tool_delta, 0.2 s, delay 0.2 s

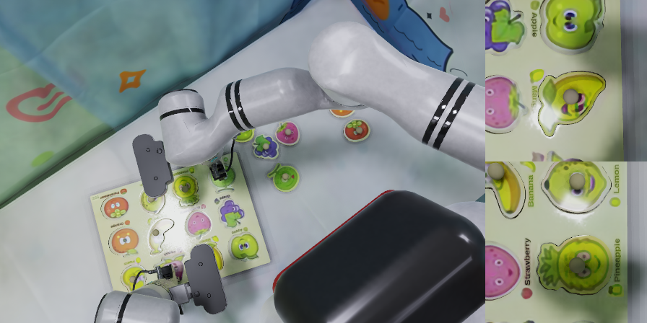R -49 843 148, 7 100 3, -31 -1 95, 14. L -125 842 -92, 0 100 0, 27 0 -96, 20. Camera 864, 0 99 17, 100 0 0

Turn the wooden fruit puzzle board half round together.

R518512503498499482486 L521509505500500480480
